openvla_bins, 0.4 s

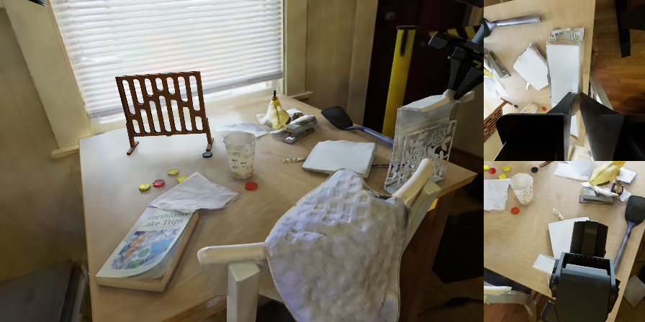R 425 -136 615, -23 78 58, 39 62 -68, 7. Camera 440, -8 -88 -48

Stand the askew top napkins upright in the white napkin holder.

127 138 137 106 134 122 0
